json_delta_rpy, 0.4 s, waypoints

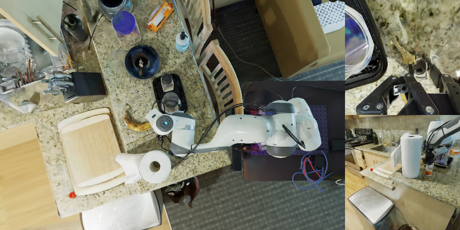R 678 11 19, 9 -3 -100, 4 100 -3, 33. Camera 620 136 1557, 0 -12 -99, -100 -1 1

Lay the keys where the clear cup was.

{"arm": {"position": {"x": -8.0, "y": 1.5, "z": -5.2}, "rotation": {"roll": 0.3, "pitch": 0.3, "yaw": 0.6}, "grip": 0.01}}
